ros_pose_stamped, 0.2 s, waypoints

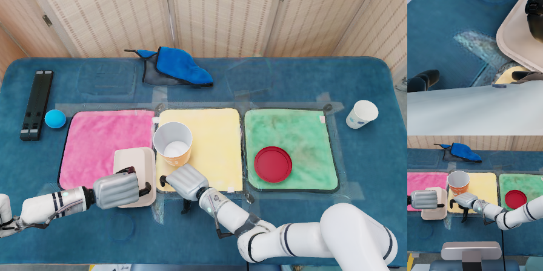R 379 85 33, -32 45 -83, 79 61 2, 90, tips -6 78 140, -13 155 146, -20 83 87, -35 85 76, -54 85 73. L 409 212 66, 26 4 -96, 12 -99 -1, 87, tips 5 76 142, 16 153 148, 23 82 86, 33 89 71, 50 88 64. Camera 212 -13 850, 41 1 -91, -2 -100 -2
right_pose: {position: {x: 0.3792, y: 0.0850, z: 0.0329}, orientation: {x: -0.422, y: -0.859, z: -0.135, w: 0.255}}
right_gripper: {position: 0.0900}
right_thumb: {thumb_x: -0.0064, thumb_y: 0.0777, thumb_z: 0.1405}
right_index: {index_x: -0.0131, index_y: 0.1553, index_z: 0.1456}
right_middle: {middle_x: -0.0201, middle_y: 0.0830, middle_z: 0.0875}
right_ring: {ring_x: -0.0355, ring_y: 0.0853, ring_z: 0.0755}
right_little: {little_x: -0.0543, little_y: 0.0852, little_z: 0.0729}
left_pose: {position: {x: 0.4092, y: 0.2117, z: 0.0664}, orientation: {x: -0.989, y: -0.059, z: -0.133, w: 0.011}}
left_gripper: {position: 0.0875}
left_thumb: {thumb_x: 0.0050, thumb_y: 0.0758, thumb_z: 0.1418}
left_index: {index_x: 0.0163, index_y: 0.1525, index_z: 0.1482}
left_middle: {middle_x: 0.0225, middle_y: 0.0822, middle_z: 0.0858}
left_ring: {ring_x: 0.0334, ring_y: 0.0886, ring_z: 0.0706}
left_little: {little_x: 0.0501, little_y: 0.0878, little_z: 0.0642}

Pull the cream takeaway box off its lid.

right_pose: {position: {x: 0.3790, y: 0.0851, z: 0.0330}, orientation: {x: -0.423, y: -0.859, z: -0.135, w: 0.256}}
right_gripper: {position: 0.0940}
right_thumb: {thumb_x: -0.0064, thumb_y: 0.0780, thumb_z: 0.1403}
right_index: {index_x: -0.0132, index_y: 0.1545, index_z: 0.1458}
left_pose: {position: {x: 0.4067, y: 0.2108, z: 0.0624}, orientation: {x: -0.990, y: -0.057, z: -0.133, w: 0.008}}
left_gripper: {position: 0.0938}
left_thumb: {thumb_x: 0.0050, thumb_y: 0.0762, thumb_z: 0.1417}
left_index: {index_x: 0.0164, index_y: 0.1521, index_z: 0.1483}
